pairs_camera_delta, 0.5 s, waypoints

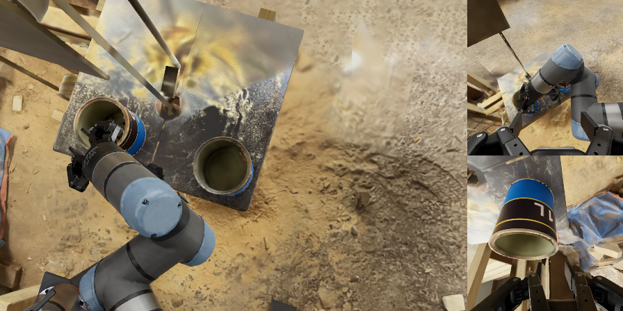R -288 -25 835, -58 -33 74, -54 84 -6, 39. L -263 143 566, 43 -46 78, 67 74 6, 87. Camera 1620, -9 0 -100

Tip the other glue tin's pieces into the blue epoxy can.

R: position x=-18 y=-8 z=+63 rotation rx=-0.1 ry=+0.0 rz=+0.0 grip=+1 | L: position x=+0 y=+0 z=+0 grip=+1
